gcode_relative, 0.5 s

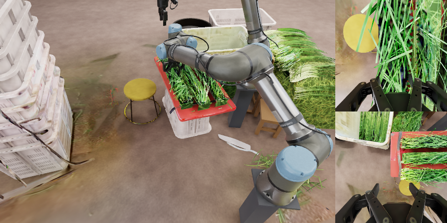R 601 -703 640, 1 1 -100, -38 93 0, 88. L 490 -338 464, 0 -1 -100, -93 -38 0, 75. Camera 406 787 1291, 8 -69 -72, -99 -11 0

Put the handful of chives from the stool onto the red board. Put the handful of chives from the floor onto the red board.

T1 G91 G1 X0.0 Y-0.4 Z0.5
T2 G91 G1 X-3.4 Y2.7 Z-25.8 A0.0 B0.0 C0.0 S74.6
